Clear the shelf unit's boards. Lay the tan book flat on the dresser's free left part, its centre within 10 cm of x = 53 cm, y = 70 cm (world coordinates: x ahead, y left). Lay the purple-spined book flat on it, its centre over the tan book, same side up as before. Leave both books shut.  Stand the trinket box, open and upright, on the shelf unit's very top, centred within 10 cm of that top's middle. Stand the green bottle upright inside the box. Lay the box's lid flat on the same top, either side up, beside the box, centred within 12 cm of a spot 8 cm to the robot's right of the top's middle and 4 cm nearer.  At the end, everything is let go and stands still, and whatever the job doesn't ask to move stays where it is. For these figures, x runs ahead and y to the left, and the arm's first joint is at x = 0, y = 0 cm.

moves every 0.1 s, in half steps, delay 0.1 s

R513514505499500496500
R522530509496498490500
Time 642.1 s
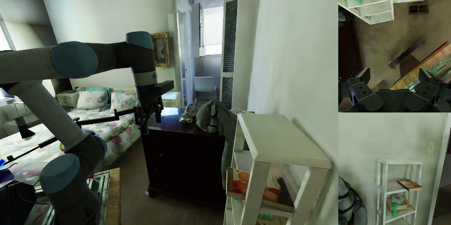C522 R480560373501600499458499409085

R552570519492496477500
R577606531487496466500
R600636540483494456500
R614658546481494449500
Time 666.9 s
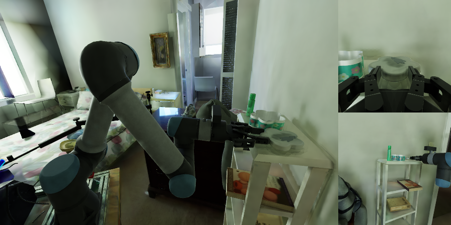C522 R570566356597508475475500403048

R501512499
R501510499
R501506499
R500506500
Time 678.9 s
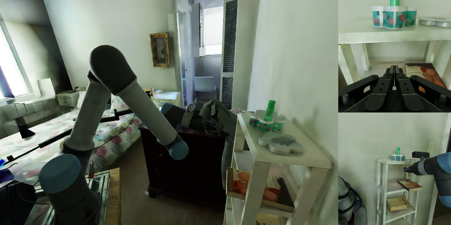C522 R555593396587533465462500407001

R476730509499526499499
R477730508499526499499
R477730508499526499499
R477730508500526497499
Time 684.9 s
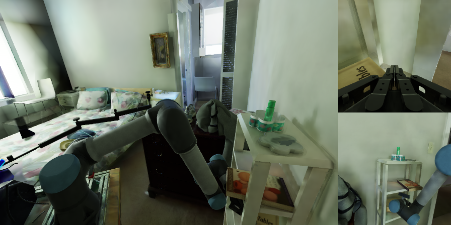C522 R572669355527538412405500470001

R529486516489434494499
R532490516493424496499
R536492515494420497499
R538492516494416497499
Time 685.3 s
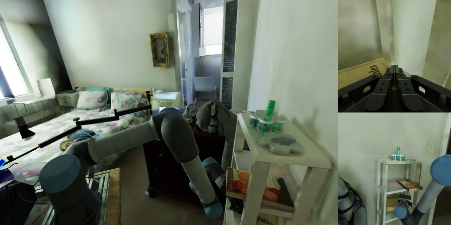C522 R575668357549533420415500448001

R538492516496416498499
R536494515496420498499
R534494515496422498499
R527496513499438499499
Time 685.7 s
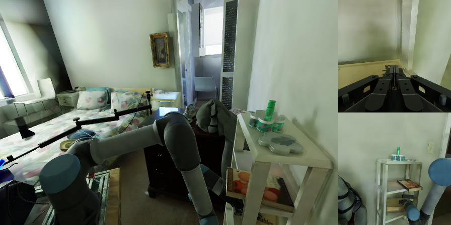C522 R580667359574532441437500422001

R520496512499450499499
R513498507499468499499
R507498504499480499499
R504498502500490500499
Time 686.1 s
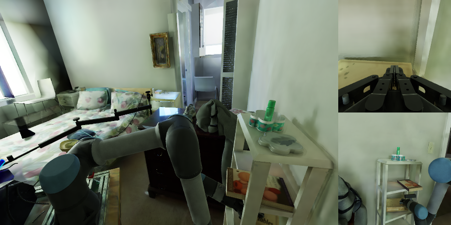C522 R583667360586531459457500410001

hold
hold
hold
hold
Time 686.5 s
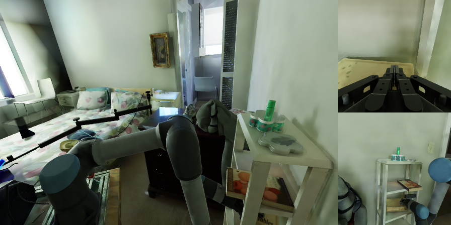C522 R583667360587531461459500409001

hold
R501496499
R500496500
R517498489500498500499
R534502481500496500499
R563506465500492500499
R586510451500490500499
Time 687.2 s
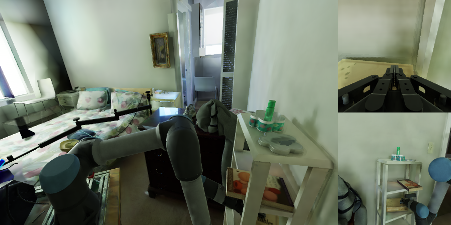C522 R585667359587532462460500408001

R592512451501490501499
R590512452500492503499
R577514462503496506499
R566516470503498509499
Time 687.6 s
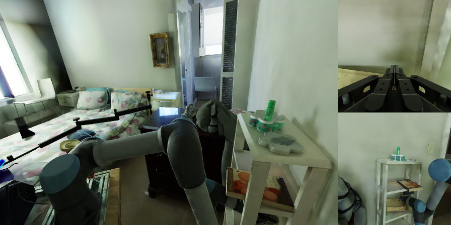C522 R595667354588532465463500407001

R546526478505498517499
R530536488509500524499
R511534495508500523499
R499526501508500520499
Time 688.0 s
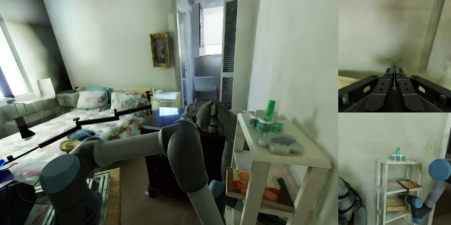C522 R601670351586538467464500407001

R484518507505502514499
R476510509504506507499
R466504513503510506499
R460502516503514503499
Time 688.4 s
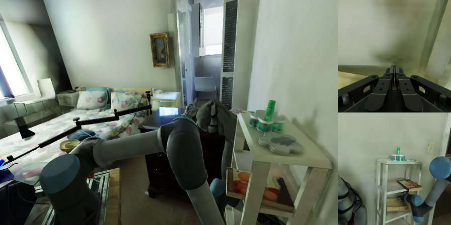C522 R600672351583545467463500407001

R456500517503518503499
R453502520501518504499
R453502520501520504499
R451502522501520504499
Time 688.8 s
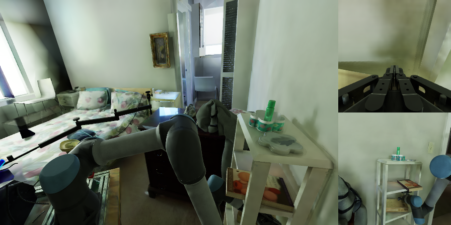C522 R595672352580546462457500410001

R451502522501520504499
R450502523501520504499
R450502523503520503499
R451502524503520503499
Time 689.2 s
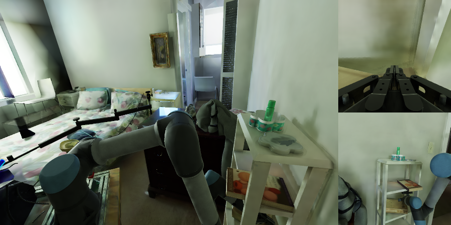C522 R589671355576547455449500414001

R450504526503522503499
R450504526501522504499
R451504527501522504499
R451504527501522504499
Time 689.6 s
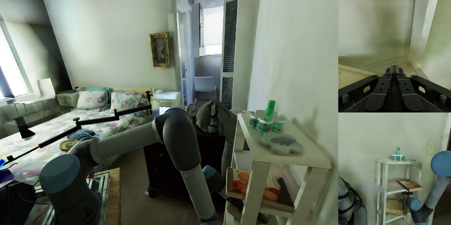C522 R584671357571548449441500419001

R451504527501522504499
R450506529501522504499
R451504527503520503499
R451504527501520501499
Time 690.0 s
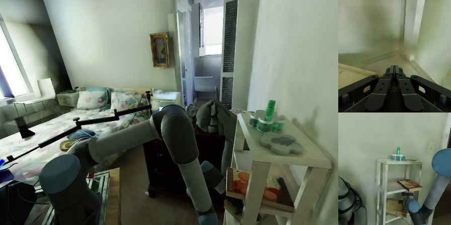C522 R579671360565549443434500425001

R458488526487514490499
R464472523474510475499
R451470533465490472499
R436472540461472474499
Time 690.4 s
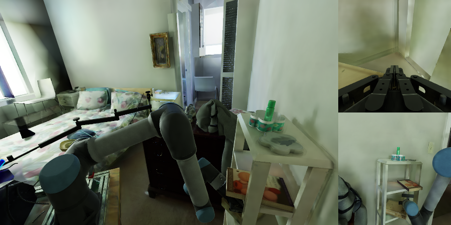C522 R575669362564545437430500429001

R414482552462452484499
R397490560462438492499
R387496567462430498499
R380500571462426501499
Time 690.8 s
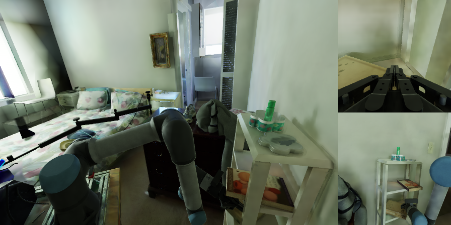C522 R566666368577530443443494418001

R377500574462424501499
R375502575463422502499
R381504570458426502540
R385506565453428503540
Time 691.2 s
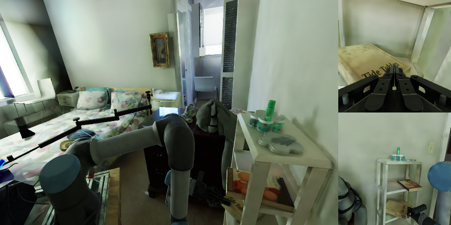C522 R550666377593522469474478406001

R406514552436440503540
R423522538421450501540
R443532524404462498540
R459538515393472495540
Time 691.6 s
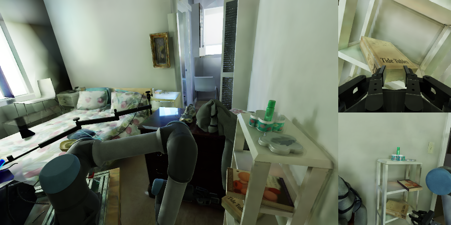C522 R541666383597518486496457410036

R469544508384476492540
R474546505380480490540
R477546502380482490531
R479546501381482489516
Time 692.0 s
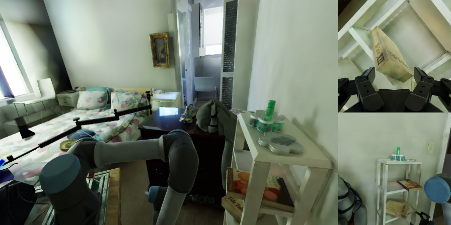C522 R537671384599510491503421439075

R482542501394484491505
R483538502405486491500
R486530503427490493500
R487524501445492495500
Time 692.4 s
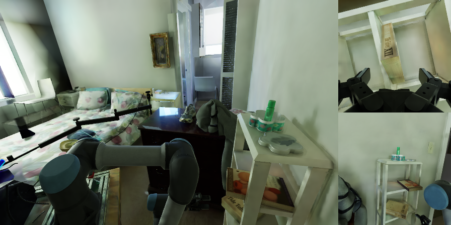C522 R535676384600502495502401485085

R492516500466494496500
R494512500479496498500
R494508500490498498500
R497506500
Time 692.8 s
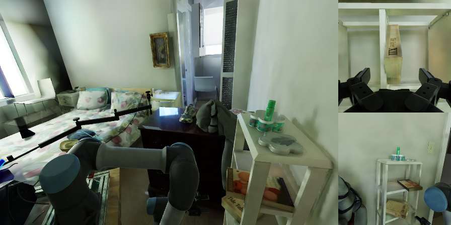C522 R534677384600500497500400498085

R497504500
R497504500
R497504500
R497504500
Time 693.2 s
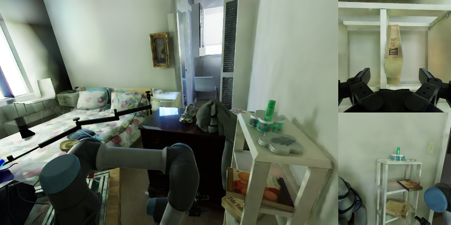C522 R534678384600500498500400500085

hold
hold
hold
hold
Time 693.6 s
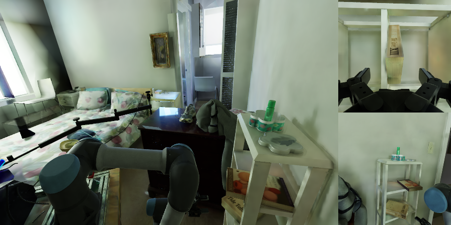C522 R534678384600500498500400500085

hold
R518498505500504500485
R535498508500508500485
R562498513500512500485
R582496516500516500490
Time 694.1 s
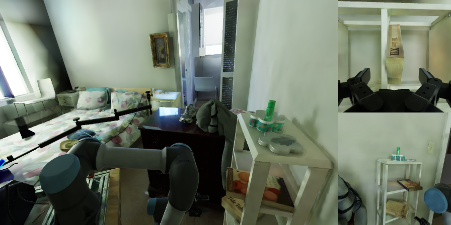C522 R535678384600500496500400500078

R595494512500514500500
R600494509500512500500
R600494504500508500500
R600494498
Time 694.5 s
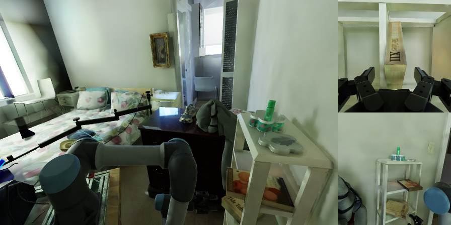C522 R545678386600500491500400500070

R588494496
R575494495
R554494495
R535494497
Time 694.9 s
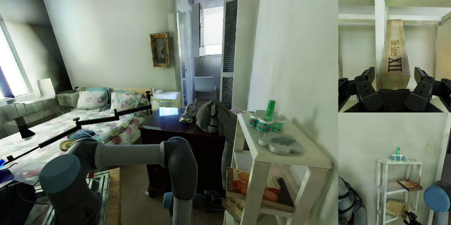C522 R555678385599501489501400500070

R521494499500500500460
R513496499500500500460
R508494500500500500460
R506494500
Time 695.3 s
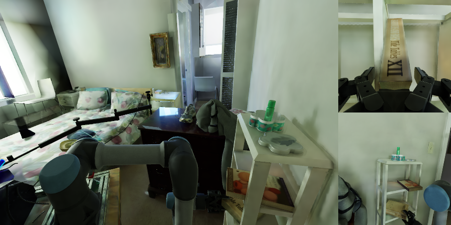C522 R558678385599501489501400500062

R503496500500500500460
R500496500499500499460
R500498500499500499460
R499498501499500499460
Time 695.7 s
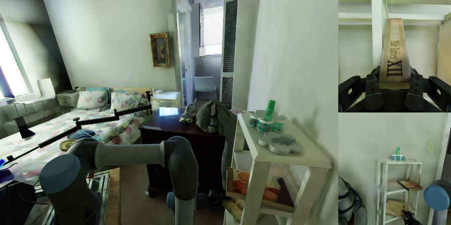C522 R559678385599501489501400500043

hold
hold
hold
hold
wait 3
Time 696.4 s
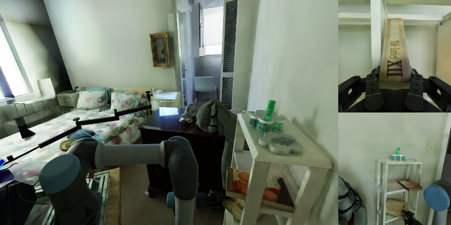C522 R559677385599500489500400500043

hold
R494488500
R493470501
R447464509
R406460518
R357464527
R324470533
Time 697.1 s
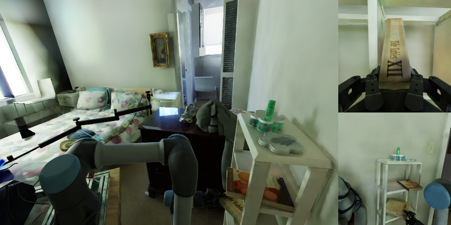C522 R554674386599500489500400500043

R307468541501498499490
R302464548501494499490
R324440571500482500490
R350416592501470501490
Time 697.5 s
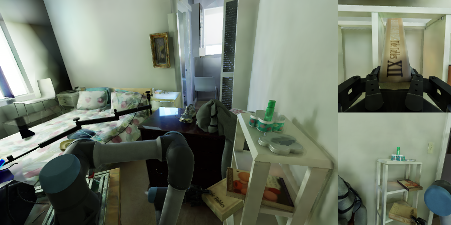C522 R532671391599500490500400500043

R380390615501458501490
R405366632500448500490
R419352644500442500490
R427344650500440500490
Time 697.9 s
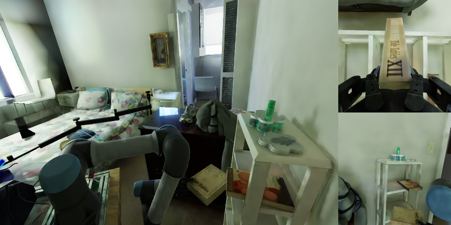C522 R516659404600500505500400500043

R429342654500438500490
R430340656500436500490
R429348657500436500490
R424358658500436500490
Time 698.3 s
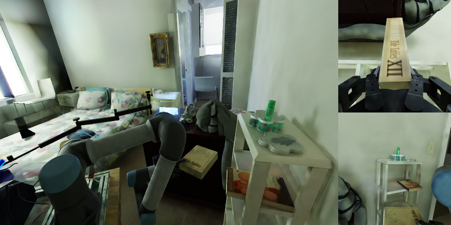C522 R507638424594500533500400500043

R419378658500436500490
R413394658500436500490
R406420659500438500490
R402438661500438500490
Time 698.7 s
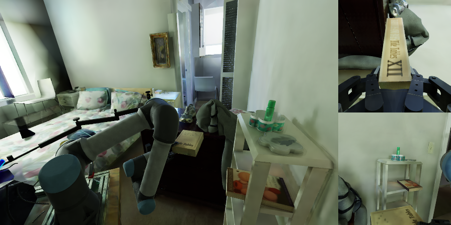C522 R499626441584500554500400500043

R395462662500438500490
R390480663500438500490
R388492663500438500490
R385500663500438500490
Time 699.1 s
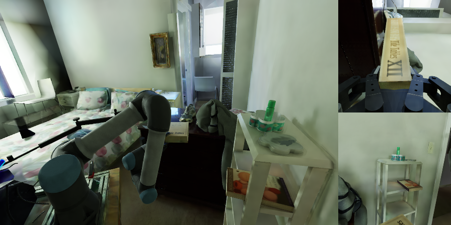C522 R487620461567500574500400500043

R385504663500438500490
R383506662500438500490
R389506653500442500490
R397506643500446500490
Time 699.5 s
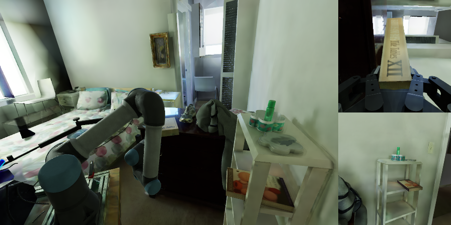C522 R473621480547500588500400500043

R417504616500456500490
R434502591500466500490
R458500560500478500490
R474498536500486500490
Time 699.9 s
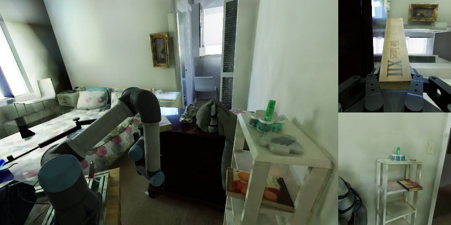C522 R463622495529500596500400500043

R487496518500492500490
R493496510
R497496506
R500496503
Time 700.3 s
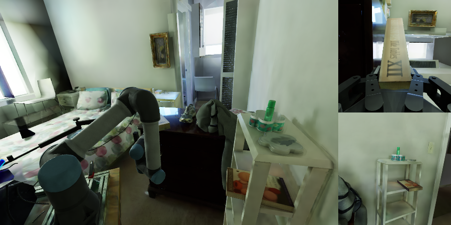C522 R460622498525500597500400500043

R500496503
hold
hold
hold
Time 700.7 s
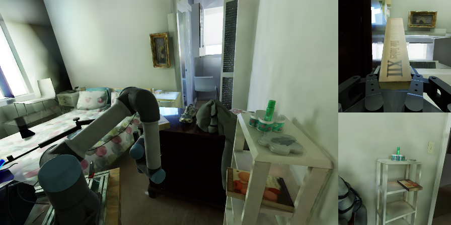C522 R460622498524500597500400500043

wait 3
R503506514
R504510530500504500490
R506520552
R508528569499506501490
R506536564
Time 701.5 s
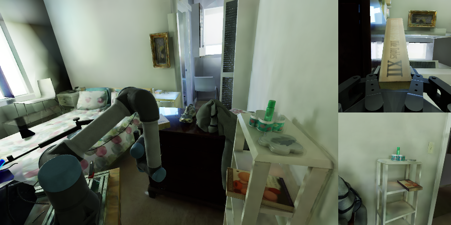C522 R461622501525500597500400500043

R506542552
R502544534
R501544518
R500534508
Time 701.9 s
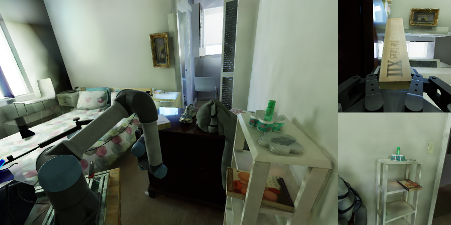C522 R462627509526500596500400500043

R500526503
R500516500
R500512500
R500508500
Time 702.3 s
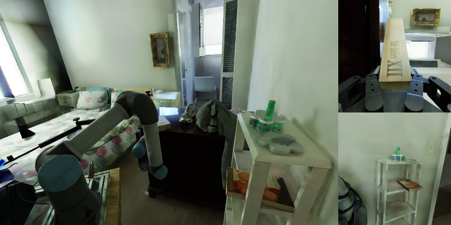C522 R462629509526500596500400500043

R500506500
R500506500
hold
hold
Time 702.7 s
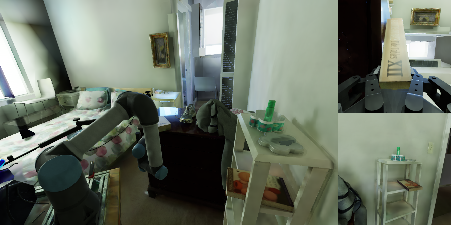C522 R462630509527501596500400501043

hold
hold
hold
R500500500500502500515
R500498500500502500515
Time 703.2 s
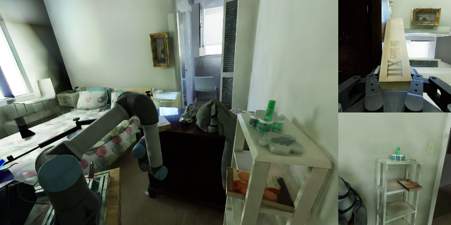C522 R462630509527501596500400500043

R500498500500502500515
R500498500500500500515
R499498499500500500512
hold
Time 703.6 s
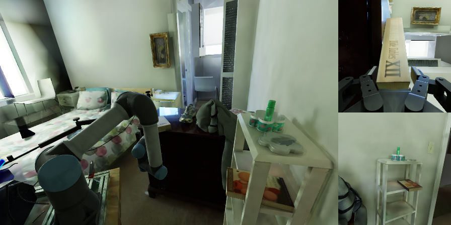C522 R462630509527500596500400500058

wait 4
R496500484
R492500469
R486500445
R480500425
R480492422
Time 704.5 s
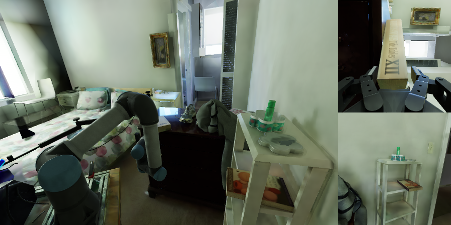C522 R460630505527500596500400500058

R480484425
R486464445
R491446464
R497446489
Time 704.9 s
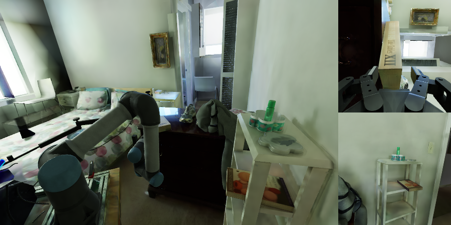C522 R458627497527500596500400500058

R503452506
R508466523
R512480536
R513490548
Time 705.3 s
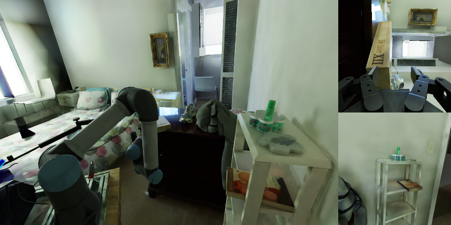C522 R458622497527500596500400500058

R517496558
R518498565
R521500568
R521500571
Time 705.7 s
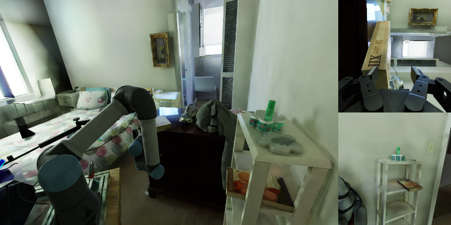C522 R460621504527501596500400500058

R521500571
R518500565
R517500561
R512502544
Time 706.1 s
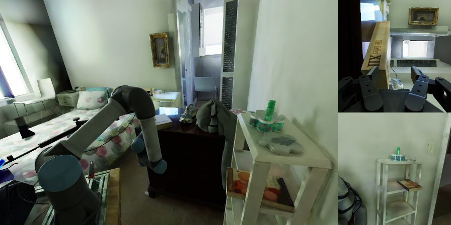C522 R462620511527500596500400500058

R508504528
R505504517
R503506509
R501506504
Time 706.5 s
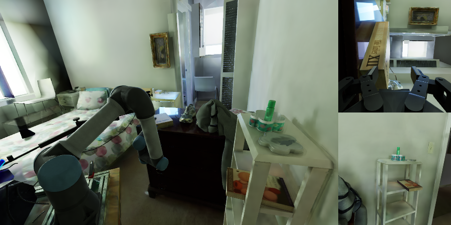C522 R463620515527500596500400500058

R503506503
R501506501
R501506501
R500504500
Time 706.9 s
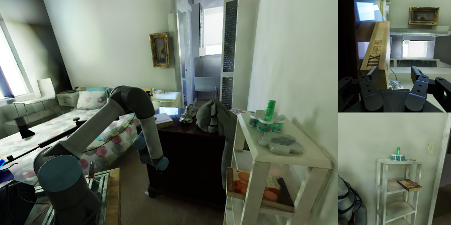C522 R463620516527500596500400500058

hold
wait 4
R492494480
R485488461
R499482421500510500514
